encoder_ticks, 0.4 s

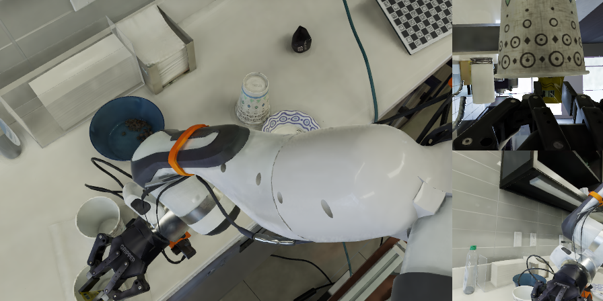R joints -18 3 38 -145 93 116 -142, 384 359 137, -5 94 -33, -100 -4 4, 28. Camera 165 233 882, 34 -29 -89, -64 -77 0
1840,2077,2480,396,3102,3362,431,28

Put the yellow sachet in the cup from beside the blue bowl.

1840,2096,2478,403,3124,3385,391,0
